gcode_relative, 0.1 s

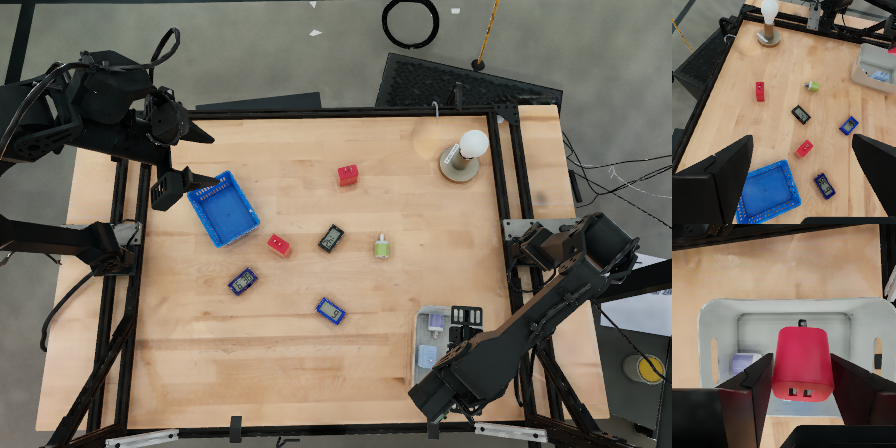R -221 -266 133, -1 -26 -97, -99 10 -1, 35. L 88 171 373, 5 -68 -73, -98 -19 11, 69. Camera -185 -17 996, 26 -1 -97, -2 -100 1

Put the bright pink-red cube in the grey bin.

T1 G91 G1 X-1.2 Y-0.1 Z-15.8 A0.2 B0.1 C0.0 S0.0
T2 G91 G1 X0.0 Y0.0 Z0.0 A0.0 B0.0 C0.0 S69.8
